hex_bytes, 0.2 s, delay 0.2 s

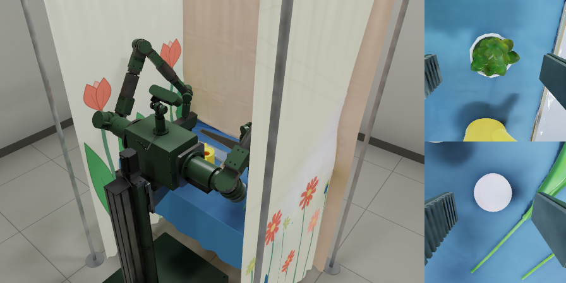R 152 1218 1460, 1 100 1, 97 -1 25, 63. L -163 1179 1742, -12 99 10, 64 0 77, 86. Camera 1289, 0 56 83, 100 0 0

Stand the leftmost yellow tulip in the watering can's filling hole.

8008008008008008004678A280877584C7F380702A
